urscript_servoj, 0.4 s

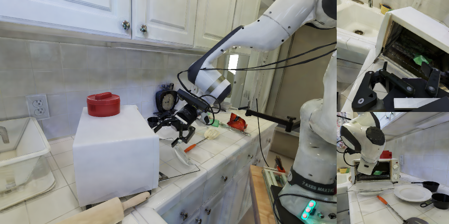R joints 0 -3 -7 -147 89 128 23, 511 101 133, 44 75 -49, 90 -32 30, 88. Camera 315 636 417, 30 -90 -30, -94 -34 6
servoj([0.0065, -0.0597, -0.1219, -2.5629, 1.5507, 2.2330, 0.4043])
rq_move(0)

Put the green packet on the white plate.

servoj([0.0344, -0.0011, -0.1005, -2.5565, 1.9253, 2.3106, 0.4623])
